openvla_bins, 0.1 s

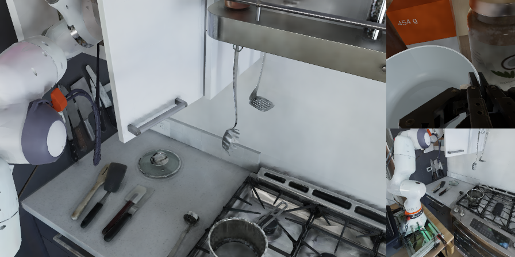R -208 -365 1217, 40 -7 91, 81 49 -31, 6. Camera 1048, 0 -80 -60

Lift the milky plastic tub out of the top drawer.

128 128 128 128 128 128 0
